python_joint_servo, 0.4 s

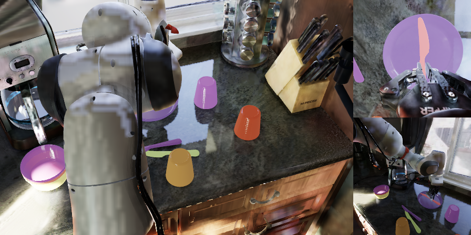R joints -5 39 -15 -89 11 127 76, 677 -200 31, 0 0 -100, 99 -16 0, 16. Camera -201 -12 860, 67 -20 -72, -29 -96 0
arm.servo_j([-0.081, 0.674, -0.253, -1.546, 0.195, 2.215, 1.329])
arm.gripper.move(0.016)

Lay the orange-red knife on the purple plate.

arm.servo_j([-0.080, 0.668, -0.254, -1.545, 0.193, 2.208, 1.329])
arm.gripper.move(0.037)
